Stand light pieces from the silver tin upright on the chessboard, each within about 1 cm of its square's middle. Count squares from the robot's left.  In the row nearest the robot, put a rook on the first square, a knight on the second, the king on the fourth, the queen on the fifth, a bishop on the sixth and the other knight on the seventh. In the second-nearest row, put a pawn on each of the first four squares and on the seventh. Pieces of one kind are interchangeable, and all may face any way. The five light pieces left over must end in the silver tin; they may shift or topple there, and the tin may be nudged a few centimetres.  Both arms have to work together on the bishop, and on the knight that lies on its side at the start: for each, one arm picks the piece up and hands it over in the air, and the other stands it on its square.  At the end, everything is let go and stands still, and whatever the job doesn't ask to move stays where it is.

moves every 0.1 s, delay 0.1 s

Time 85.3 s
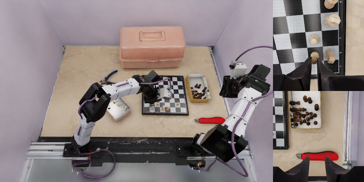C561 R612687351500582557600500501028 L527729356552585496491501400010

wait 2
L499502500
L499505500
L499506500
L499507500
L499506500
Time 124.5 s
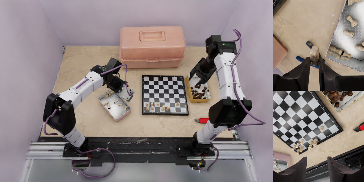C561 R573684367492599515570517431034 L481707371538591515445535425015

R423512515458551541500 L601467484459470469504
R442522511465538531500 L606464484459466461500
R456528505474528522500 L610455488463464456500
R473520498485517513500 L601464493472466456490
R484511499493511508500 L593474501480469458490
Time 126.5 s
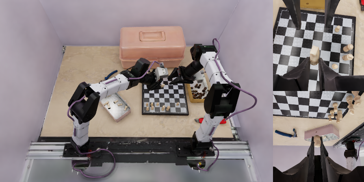C561 R548695372451587492514499401031 L537705371586550511513500401015

L500495500
L500495501
L500495501501499500490
L499495501
L500495501501500499504
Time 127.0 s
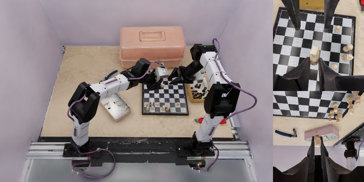C561 R548695372451587492514499401031 L537705371586550512513500401015

L500495501
L500496500
L500498501500500499490
hold
L500499500500500500504
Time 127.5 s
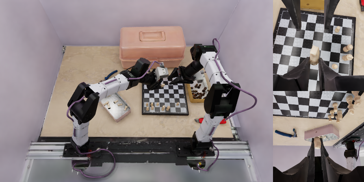C561 R548695372451587492514499401031 L537704371586550512514501401015

hold
R498503500
R496505499 L500500500500500500490
R492511498
R489515497501500499500 L500500500500500500504
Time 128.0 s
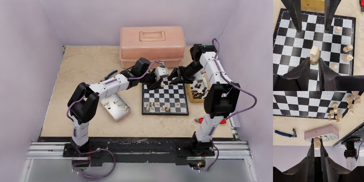C561 R547696372451587491515498401031 L537703371586549512514501401015

R490513499
R491510502504501500500
R494508505504501500500 L500500500500500500490
R495508504504501500500
R494508504503501500500 L500500500500500500504
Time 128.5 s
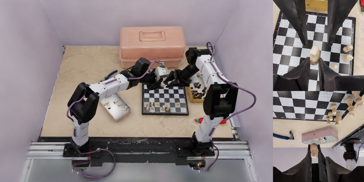C561 R543700370451587490515497401031 L537703371586549512514501401015

R494508503
R495507503
R495507504 L500500500500500500490
R496505503
R497504503 L500500500500500500504
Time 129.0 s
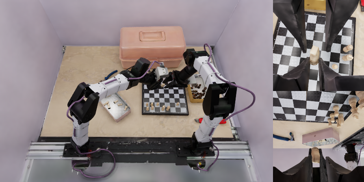C561 R541703370451587491515498401031 L537703371586549512514501401015

R499502502
R500502502
R500502501 L500500500500500500490
R500502501
L500500500500500500504
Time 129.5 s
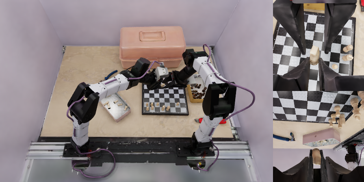C561 R541704371451587491515498401031 L537703371586549512514501401015

hold
hold
L500500500500500500490
hold
L500500500500500500504
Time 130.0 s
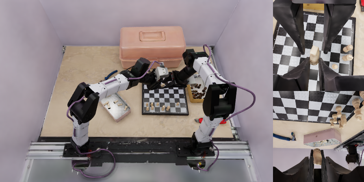C561 R541703371451587493515500401031 L537703371586549512514501401015

hold
R500500500500500500477
R500500500500500500477 L500500500500500500490
R500500500500500500484
R500500499500500500494 L500500500500500500504
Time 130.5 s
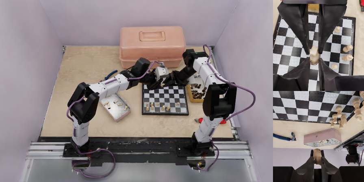C561 R541703371451587493514500401014 L537703371586549512513501401015

R500500499500500500494
R500500499500500500494
L500500500500500500490
hold
L500500501500500500504
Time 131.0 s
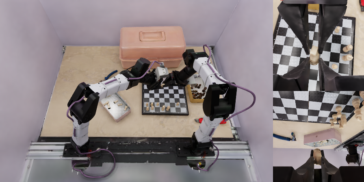C561 R541703371451587493514500401014 L537704371586550512513501401015

hold
L500500500500500500519
L500500500500500500518
L501500500500500500515
hold
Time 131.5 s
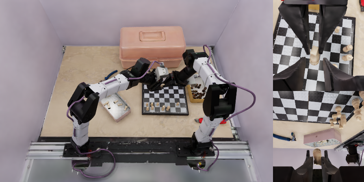C561 R541704371451587493514500401014 L537703371586550512513501401033

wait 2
L497500499
L495497499
L490492498
L485487496
R505498496500493496490 L470481496498497507510
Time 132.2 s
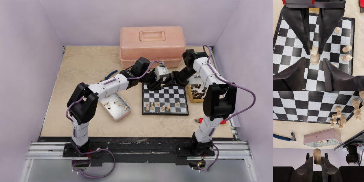C561 R541704371451587493514500401014 L537701370586549512513501401033

R509496492501487493490 L455478498497494513510
R521495482504472484490 L428484502492485529507
R532499474507459476490 L406492505489477542500
R544504462511445469490 L379517501480470556484
R553507455515436465490 L358544492471465566484
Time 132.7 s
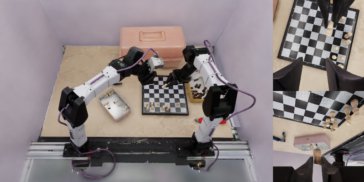C561 R546700367468594491543506410014 L517685374570567525531503405038

R557512455520434466490 L347571481462465568489
R558512457525435470490 L347589474456466566500
R550527471524446477490 L370598466458473554500
R540541490522457483490 L395592464465479542500
R525554508515472489490 L431578464476489527500
